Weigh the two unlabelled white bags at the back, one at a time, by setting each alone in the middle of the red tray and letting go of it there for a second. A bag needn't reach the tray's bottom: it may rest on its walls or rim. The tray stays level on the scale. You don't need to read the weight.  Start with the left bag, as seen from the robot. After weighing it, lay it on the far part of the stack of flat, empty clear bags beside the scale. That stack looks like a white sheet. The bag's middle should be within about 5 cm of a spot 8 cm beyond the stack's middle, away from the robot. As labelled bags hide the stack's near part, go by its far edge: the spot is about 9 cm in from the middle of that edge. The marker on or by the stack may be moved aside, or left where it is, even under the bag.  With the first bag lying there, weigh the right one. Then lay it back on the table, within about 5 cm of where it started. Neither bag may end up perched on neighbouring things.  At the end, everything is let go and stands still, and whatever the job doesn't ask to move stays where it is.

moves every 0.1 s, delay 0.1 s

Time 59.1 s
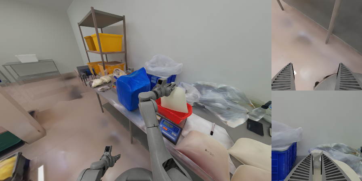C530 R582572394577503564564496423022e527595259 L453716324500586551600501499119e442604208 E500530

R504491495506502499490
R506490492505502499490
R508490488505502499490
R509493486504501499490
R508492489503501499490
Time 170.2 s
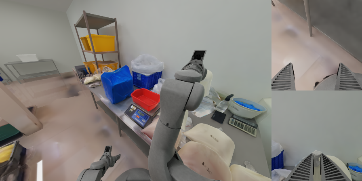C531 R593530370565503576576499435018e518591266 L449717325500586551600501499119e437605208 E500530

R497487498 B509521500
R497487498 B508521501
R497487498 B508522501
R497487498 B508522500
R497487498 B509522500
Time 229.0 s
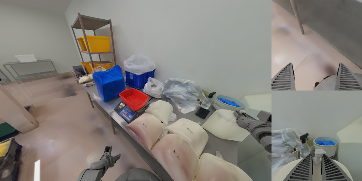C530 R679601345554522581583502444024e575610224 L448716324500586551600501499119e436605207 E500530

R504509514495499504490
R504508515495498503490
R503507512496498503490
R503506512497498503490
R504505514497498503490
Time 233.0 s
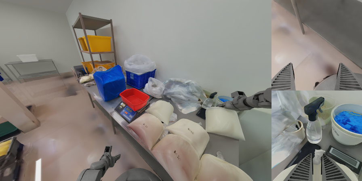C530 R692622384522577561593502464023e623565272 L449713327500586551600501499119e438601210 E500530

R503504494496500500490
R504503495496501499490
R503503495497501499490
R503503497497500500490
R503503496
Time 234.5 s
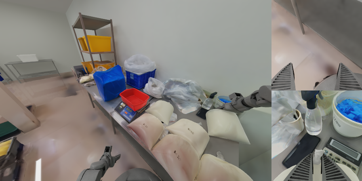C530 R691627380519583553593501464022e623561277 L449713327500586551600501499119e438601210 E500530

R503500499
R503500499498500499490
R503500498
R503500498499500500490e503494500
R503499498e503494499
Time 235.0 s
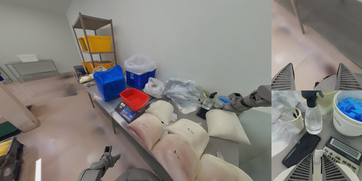C530 R690629380518584551593501464022e623560278 L449713327500586551600501499119e438601210 E500530

R505496499
R504495501
R504495501
R504495501
R504495501
R504495502
R504496502
R503496502
R503496502
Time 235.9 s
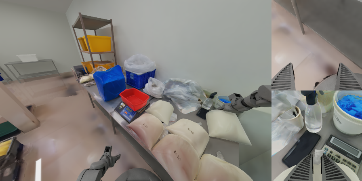C530 R690629379518584550593502464022e624559278 L449713327500586551600501499119e438601210 E500530

R503497502
R503497501
R501498501
R501498502
R500499502
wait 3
R498503497498499500490
R496508492496499501490
R496511488495499502490
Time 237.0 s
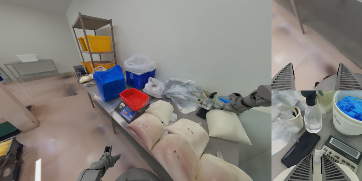C530 R690629380518585550594500465022e624559279 L449713327500586551600501499119e438601210 E500530

R495514484494500503490
R496514484494500502490
R494516482493500503490
R493518479492500503490
R493518479492501503490
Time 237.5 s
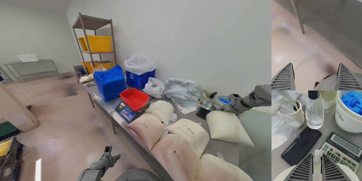C530 R690632376516588545595499468022e623558281 L449713327500586551600501499119e438601210 E500530

R492517480493500504490
R491516481493500504490
R492514483494501503490
R492513485495501503490
R492513485495501504490
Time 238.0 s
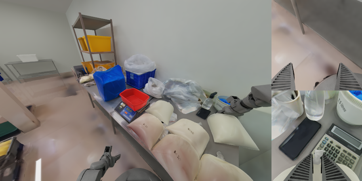C530 R688636372514591539595498469022e622557283 L449713327500586551600501499119e438601210 E500530

R492513484495501504490
R492510487495501503490
R491511487495501503490
R492509488496501503490
R492509487496501504490
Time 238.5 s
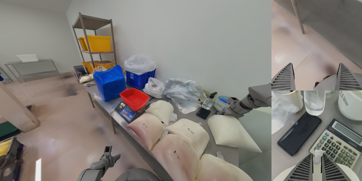C530 R688639370513593535595498470022e621556285 L449713327500586551600501499119e438601210 E500530

R492510486496502504490
R492508489497502503490e502498498
R491508490497501503490e502498497
R492507490497501503490
R493507490498501503490
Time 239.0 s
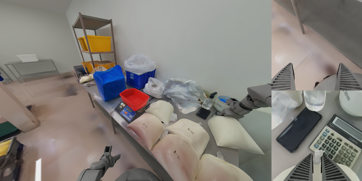C530 R687641367512594532595498470022e621555286 L449713327500586551600501499119e438601210 E500530

R492507490498501503490
R492508490497501503490
R492509489497501503490
R492508489497502503490
R492508489497502503490
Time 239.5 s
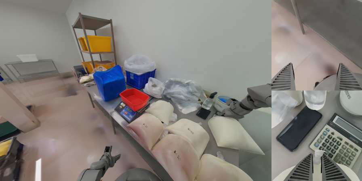C530 R687641367512594532595498470022e621555286 L449713327500586551600501499119e438601210 E500530

R492509489497502503490
R492509488496501504490
R491510487496501504490
R492507490497502503490e500499500
R492506492498502503490
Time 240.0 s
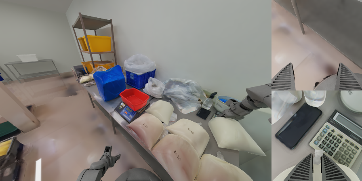C530 R687643365511595529595498470022e620555287 L449713327500586551600501499119e438601210 E500530

R492506492498501503490
R492506492498501503490
R492506492498501503490
R492505492498501503490
R492506492498501503490
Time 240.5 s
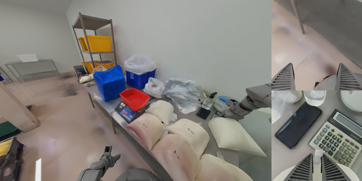C530 R687643365511595529595498470022e620554288 L449713327500586551600501499119e438601210 E500530

R492506493498502503490
R492506493498502503490
R492505493498501503490
R492505493499501503490
R492505493499501503490
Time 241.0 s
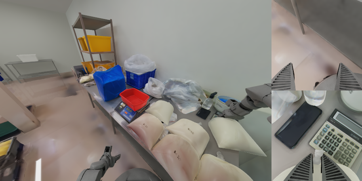C530 R687643365511595529595498470022e620554288 L449713327500586551600501499119e438601210 E500530

R492506493498501503490
R492505493498501502490
R493504495e501502497
R493504495
R494504496
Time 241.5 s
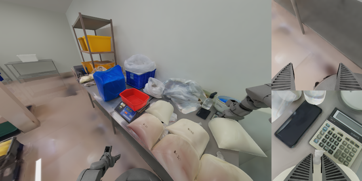C530 R687643364511595528595498470022e619554289 L449713327500586551600501499119e438601210 E500530

R494503496
R494503496
R494503496
R494503496
R494503496
R494503496
R494503496
R494503496
R494503496
R497506501
R499508506
R499505508
R496501509501500502529
R494500508501499502529
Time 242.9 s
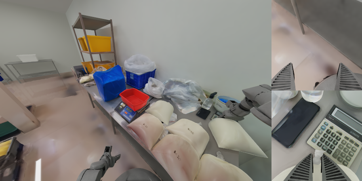C530 R688645364511596527595498468025e614552297 L450713327500586551600501499119e438601210 E500530

R494501506501499502525
R498502499499501501505
R500502498
R500501498
R500501498
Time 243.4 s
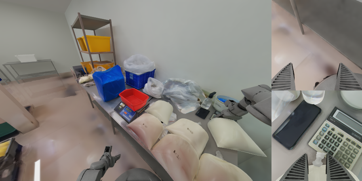C530 R686645366509595528595500469050e613551298 L449713327500586551600501499119e438601210 E500530

R500495500500500500500
R500489501502500500500
R501485502e529508463
R502485502504500498500e531509458
R502482501504501498500e527508461
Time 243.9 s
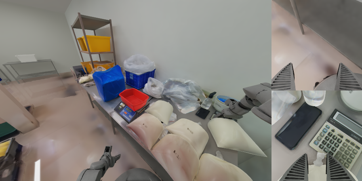C530 R686640370509594532595501469051e617551294 L449713327500586551600501499119e438601210 E500530

R503487491501500498500e517509471
R506495486499500498500
R503489496502500499500
R503486500503500498500
R503489498
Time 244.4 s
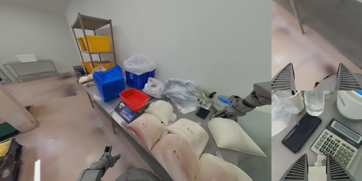C530 R686632369511592537595501469051e625552282 L449713327500586551600501499119e438601210 E500530

R502490495502500498500
R501487497503501499500
R503490491502501498500
R501488494503501498500
R502490491502501497500
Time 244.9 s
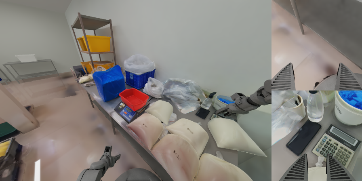C530 R686625369513590543595502468051e629551273 L449713327500586551600501499119e438601210 E500530

R502492492
R503492493501501498500
R500487497503501498500
R502488494503501497500
R503490493502501497500e503500482
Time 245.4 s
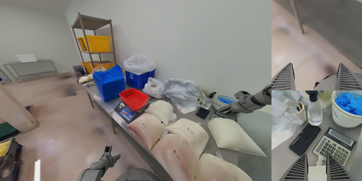C530 R684618368515587547594502466051e632549264 L449713327500586551600501499119e438601210 E500530

R505491492502501497500e501503486
R499503488500501499500
R498505488499501499500
R500496492501501498500
R498494493502501498500
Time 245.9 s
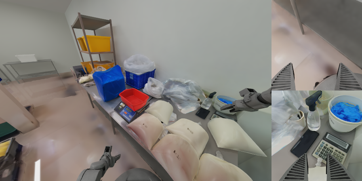C530 R685609367519583553593501464051e633549258 L449713327500586551600501499119e438601210 E500530

R498500490500501498500e497517494
R498498491501501499500
R497491497
R499498497
hold
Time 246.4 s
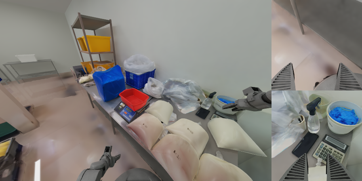C530 R684606364521582554593501463051e632554255 L449713327500586551600501499119e438601210 E500530

hold
hold
L499494501502501500460
L499488501504501500460
L499485501504501499460
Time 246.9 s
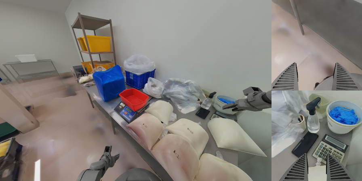C530 R684606365521582554593501463051e632553255 L449710328500584554600501498074e437600208 E500530

L499486500504501499460
L499485501505501500460
L500485500504502500460
L500485500504502499473
L499486500504501499492
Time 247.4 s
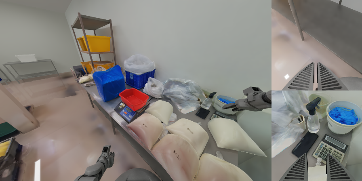C530 R684606365521582554593500463051e632553255 L449703328502580560600500496000e436597203 E500530

L499487500504501499500
L500486500504501499500
L499485500504501500500
L500485500505502499500
L499485501505502499500
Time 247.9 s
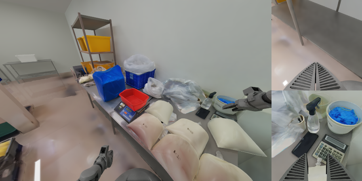C530 R684606365521582554593500463051e632553255 L448696329504576565600500494000e434594198 E500530

L499485500504501500500
L500484500504501500500
L500486500504501499500
L499487500504501499500
L500486501504502499500
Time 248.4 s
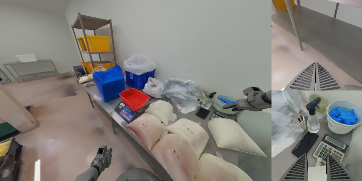C530 R684606365521582554593500463051e632553255 L448689329506571570600500492000e433590193 E500530

L500484501504502499500
L499484501505501500500
L500484500505501500500
L499485500504501499500
L499485500504502499500
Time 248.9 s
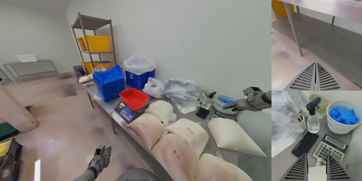C530 R684606365521582554593500463051e632553255 L447681330508565575599500490000e432587189 E500530

L500486501504502500500
L500486500504501500500
L499485501504501499500
L499485500504501499500
L500484501505502499500
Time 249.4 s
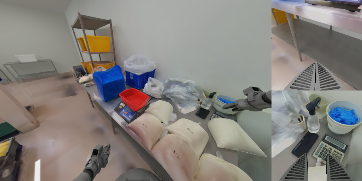C530 R684606365521582554593500463051e632553255 L447674331510560580599500488000e430583186 E500530

L500484501505502499500
L500485500504501500500
L500485500504501500500
L500486500504501499500
L500487502504502499500
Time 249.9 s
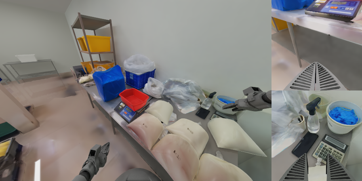C530 R684606365521582554593500463051e632553255 L447666331512553584599500486000e430580184 E500530

L502486504504502499500
L502486505503502499500
L502485505503502499500
L502484505504502499500
L503485505504502499500
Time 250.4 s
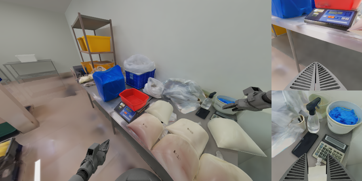C530 R684606365521582554593500463051e632553255 L447660334516548586598500482000e428579183 E500530

L502486505503502499500
L502485505504502499500
L503484505504502499500
L502486504503502499500
L502485505504502499500
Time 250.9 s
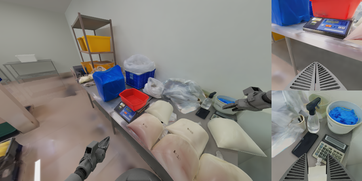C530 R684606365521582554593500463051e632553255 L448653336519543588598499479000e427578183 E500530

L502484505504502499500
L502485505503502499500
L502485505503502499500
L503485505504502499500
L503485505504502499500
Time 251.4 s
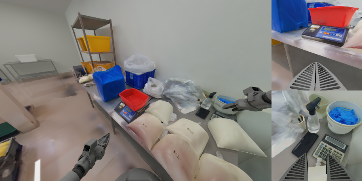C530 R684606365521582554593500463051e632553255 L449645338523537590597499476000e426578183 E500530

L502485506504502499500
L502484506504502499500
L502484506504502499500
L502484506504502499500
L502484506504502499500
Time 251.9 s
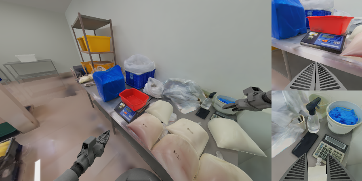C530 R684606365521582554593500463051e632553255 L450639341526531591596499473000e425578183 E500530

L502484506504502499500
L503483506504502499500
L503483506504502499500
L502483506504502499500
L502483506504502499500
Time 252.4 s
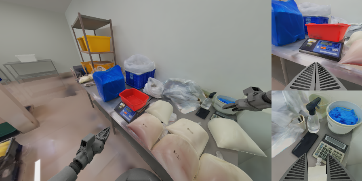C530 R684606365521582554593500463051e632553255 L451632343529525592595499470000e424578184 E500530

L503483506504502499500
L502484506504502499500
L503488509503502499500
L505493513
L506496514502502500500
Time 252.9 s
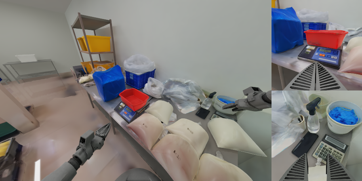C530 R684606365521582554593500463051e632553255 L453626347532520593594500467000e423580186 E500530

L506496514
L506496514502502499500
L506497512
L506497512501502499500
L506497513
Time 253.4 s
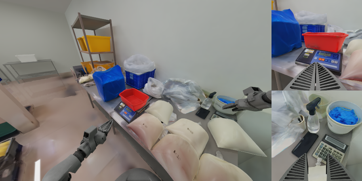C530 R684606365521582554593500463051e632553255 L455624353535517592594500465000e422584192 E500530

L506497514501502499500
L506496514502502499500
L507496514
L506496512501502500500
L505497512501502500500
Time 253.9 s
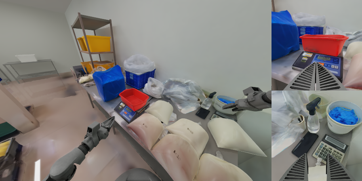C530 R684606365521582554593500463051e632553255 L458622360537515592593500462000e420588198 E500530

L505497513501502499500
L507497514502502499500
L507497514502502499500
L506495515502502499500
L505495512
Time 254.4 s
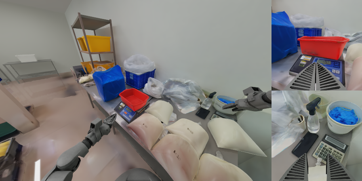C530 R684606365521582554593500463051e632553255 L460621366540512591591500460000e420592204 E500530

L506498512
L507501513500501500500
L506502514
L506502514
L506502514500501500500
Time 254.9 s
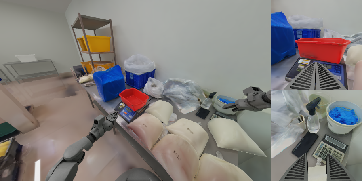C530 R684606365521582554593500463051e632553255 L464620372541511590591500458000e419595210 E500530

L506502515
L507502514
L505502509
L503502509
L505503512
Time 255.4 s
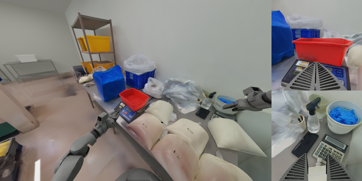C530 R684606365521582554593500463051e632553255 L467621378542511590590500457000e420598216 E500530

L506502514500501500500
L506501514
L507502514
L507502514
L505502513
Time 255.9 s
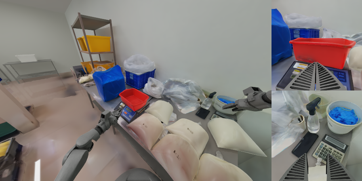C530 R684606365521582554593500463051e632553255 L470622384543511589590500456000e420600222 E500530

L503501510
L503501509
L504502509501500500500
L504502509
L503500508
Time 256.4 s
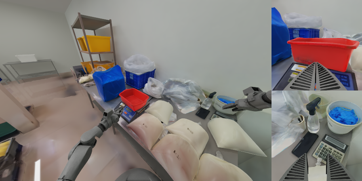C530 R684606365521582554593500463051e632553255 L472623388544511589590500456000e421601227 E500530

L503500507
L503501507
L503500507
L502500506
L502501505
